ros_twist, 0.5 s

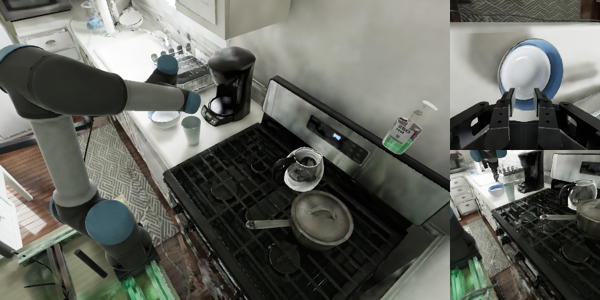R 405 461 163, 4 43 -90, 8 90 44, 26. Camera 68 -461 886, 39 54 -74, 81 -59 0

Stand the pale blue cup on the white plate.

twist: {linear: {x: 0.067, y: -0.365, z: -0.013}, angular: {x: -0.61, y: 0.06, z: 0.01}}
gripper: {position: 0.026}
